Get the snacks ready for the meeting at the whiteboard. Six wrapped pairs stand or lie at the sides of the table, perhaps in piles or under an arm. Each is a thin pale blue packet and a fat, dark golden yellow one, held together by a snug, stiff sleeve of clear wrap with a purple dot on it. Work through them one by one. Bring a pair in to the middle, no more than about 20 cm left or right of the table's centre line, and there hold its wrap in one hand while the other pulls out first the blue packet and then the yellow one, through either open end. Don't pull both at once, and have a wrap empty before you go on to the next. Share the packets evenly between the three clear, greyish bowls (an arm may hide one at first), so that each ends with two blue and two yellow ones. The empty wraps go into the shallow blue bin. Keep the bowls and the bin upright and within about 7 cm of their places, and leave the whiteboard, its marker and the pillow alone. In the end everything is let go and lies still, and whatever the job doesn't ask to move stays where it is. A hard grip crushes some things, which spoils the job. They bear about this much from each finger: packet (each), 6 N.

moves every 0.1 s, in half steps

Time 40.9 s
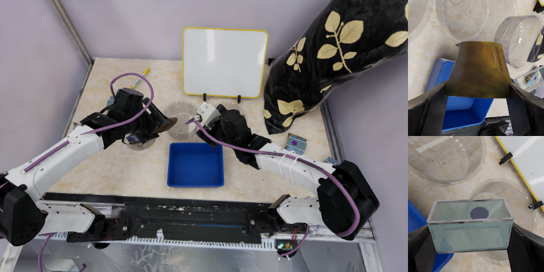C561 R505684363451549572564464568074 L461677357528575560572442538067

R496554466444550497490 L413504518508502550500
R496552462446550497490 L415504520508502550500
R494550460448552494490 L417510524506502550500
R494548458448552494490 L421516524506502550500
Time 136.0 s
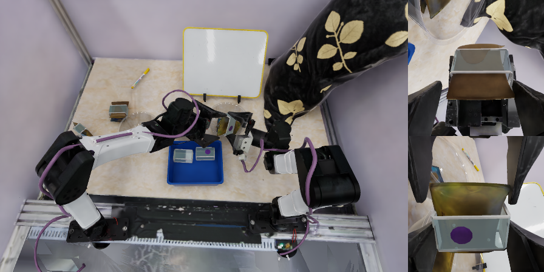C561 R518681363408502538520417552074 L513679359567553552526418551086

L510494498
L506498500
hold
hold
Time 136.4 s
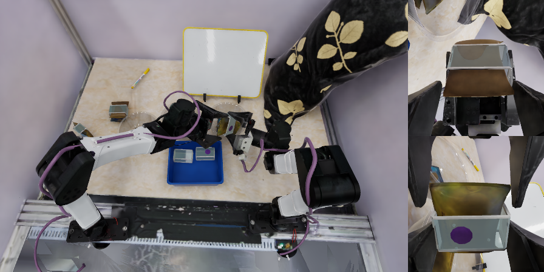C561 R518681363408502538520417552074 L515678358568552552524418551086

hold
L500502504
hold
hold
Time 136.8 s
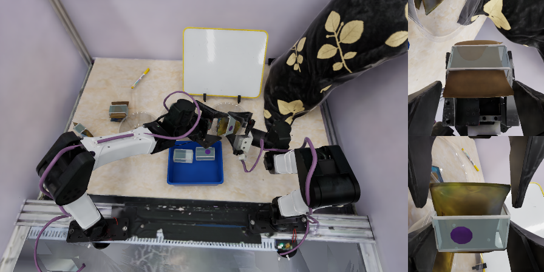C561 R518681363408502538520417552074 L515678358567552552524418551086

hold
hold
hold
hold
L500496502500500500478
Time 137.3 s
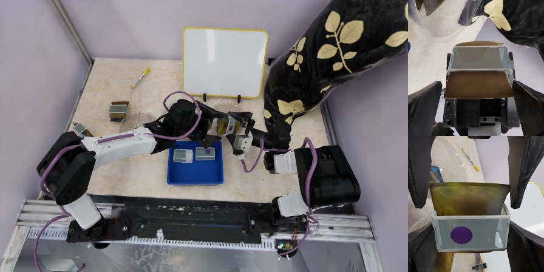C561 R518681363408502538520417552074 L514678358567552553524418551083

L500496502500500500478
L500496504500500500484
hold
L498498500
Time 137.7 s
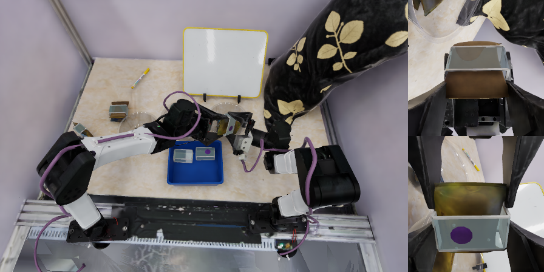C561 R518681363408502538520417553074 L515678359567552553523417551068

hold
L494496498
L492494494
R502500502 L488492493498500502507
R504502502 L481488489
R506504504500502498490 L477484485
R508504506 L473482481
R510506510500506498490 L469476477
R515508511500508498490 L467476478
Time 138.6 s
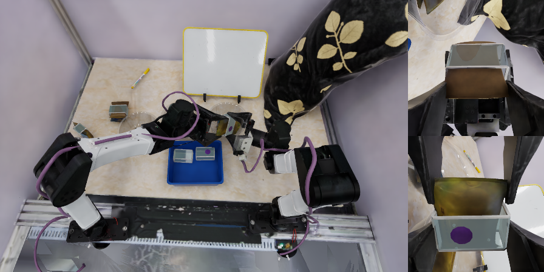C561 R517681363407502537519417553074 L513677357567552553523418552068

R517510513498510496490 L467476478
R519512515498510496490 L467476478
R521514517498512496490 L469474475
R523514519496512494490 L469474475
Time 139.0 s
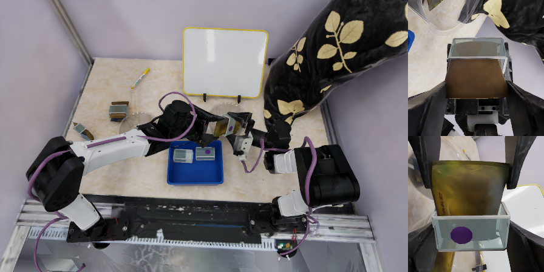C561 R518681363407502537519417552074 L511675355567552553523418552068

R525516519496514494490 L465472474
R525518521494514494490 L461472472
R523516517494514496490 L461472470
R521514515494512496490 L463472472
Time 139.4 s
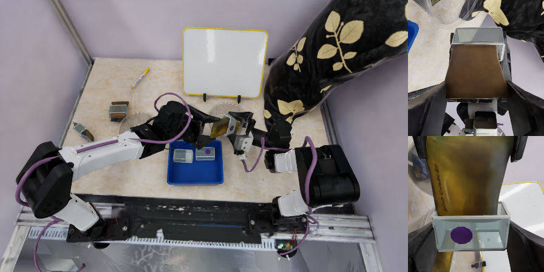C561 R519682364408503538518416552074 L508673353566553553524418552068

R519512515496512498490 L467474478
R512512509496508498490 L473482483
R508512504496504498490 L475482487
R502512500 L475474487
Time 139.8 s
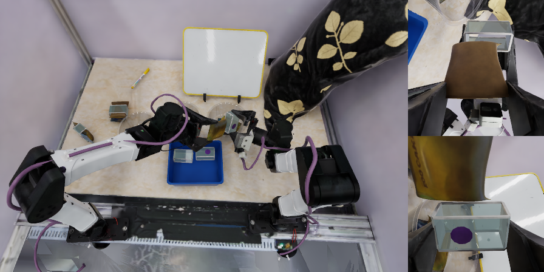C561 R521682367410504544521416550074 L505673350565555552526420554067

R502512498 L475468487504502496500
R500510496 L475460487506502494500
R498508496 L480464493506502494500
R498504496 L484470495506502494500
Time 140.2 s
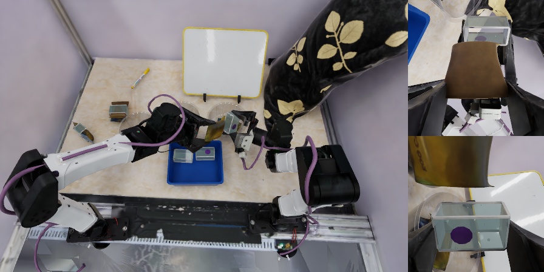C561 R521683367410505544520417551074 L504671349565555552525419553067

R498502496 L486476499504502496500
L488478499504502496500
L488476499504502496500
L488474499506502494500
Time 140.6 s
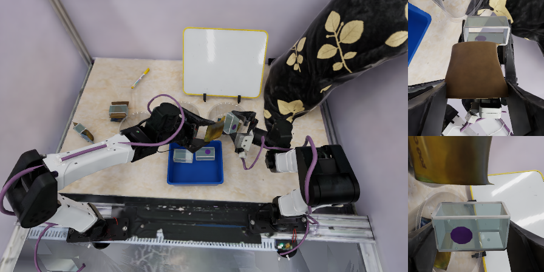C561 R521683366410505544520417552074 L503671349565555552525420554067

L490476498506502494500
L494482498506502496500
L500488500
L504496502
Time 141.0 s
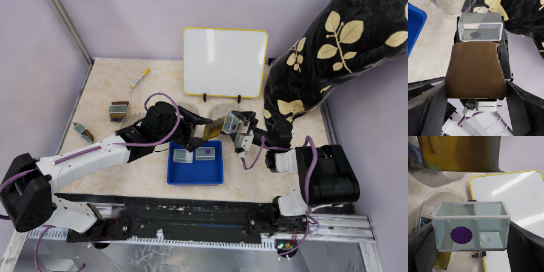C561 R521683366410505544520417552074 L502669348566553552524418552067

L504498502
hold
hold
hold
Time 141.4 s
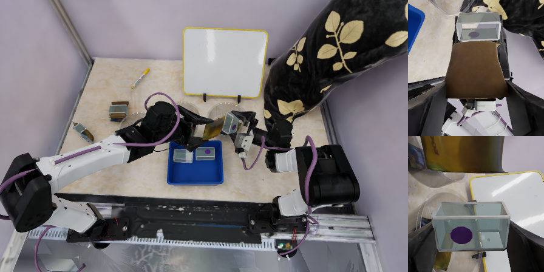C561 R521683366410505543520417552074 L502668348567552553524418552067

hold
hold
L500504500
L500504500
L500504500
L500506500
L500506500
L500504500
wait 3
R500502506494506500490 L488502505498500506500
R499504514488512501490 L478502509496500510500
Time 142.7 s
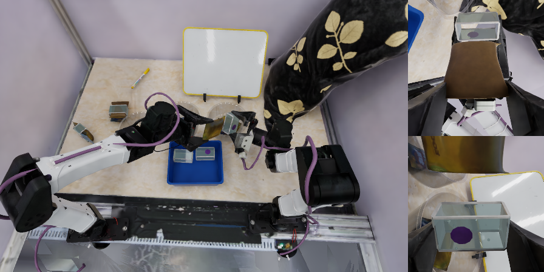C561 R521683366410505543520417552074 L502668348567552553524417551067

R491504518476522501490 L461510528495500524500
R483500523466530504490 L450514548494498534500
R477498521458536504490 L445516561494500540500
R481498521454542506490 L443532563490502545500
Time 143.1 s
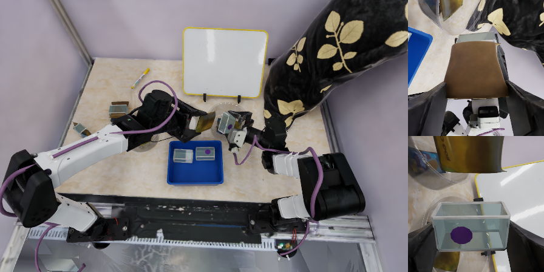C561 R517683367414511550525424560074 L495669357558560554533421552067

R487508517448546504490 L439552555486504551500
R490514510446548505490 L434562551484504553500
R501514512458538502490 L451546528488504541500
R502512508460540502490 L447544531488504541500
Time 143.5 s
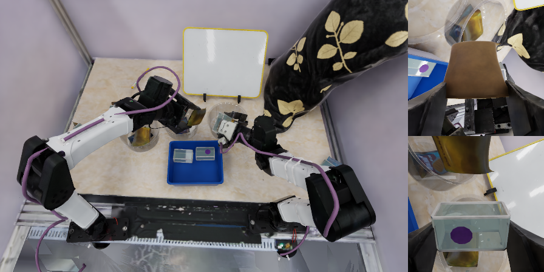C561 R514684366423523559536438570074 L488675366545573551548432555067

R502512504460540502490 L444544537488502543500
R492508494458542502490 L438544553488500547500
R488500491458544504490 L431552559488498551500
R494502492458546504490 L428562549484500553500
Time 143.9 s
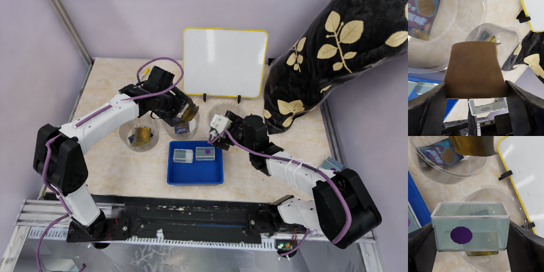C561 R511687363431535563544451575074 L483680374534581549558441557067

R498506490456548502490 L428568543482502551500
R504504496468540502490 L441556525484502541500
R500504492468540502490 L447562515486500535500
R495504488466542502490 L456566506487500529500
